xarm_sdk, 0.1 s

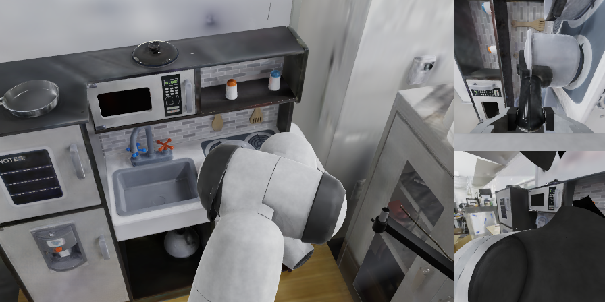R 524 -307 86, 98 21 1, 2 -4 -100, 32. Camera -194 58 991, 65 -32 -69, -42 -91 2
arm.set_servo_cartesian([524.5, -306.8, 85.6, -89.2, -2.3, -77.7])
arm.set_gripper_position(344)

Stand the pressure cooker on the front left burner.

arm.set_servo_cartesian([526.1, -305.7, 84.2, -89.0, -2.2, -77.5])
arm.set_gripper_position(0)
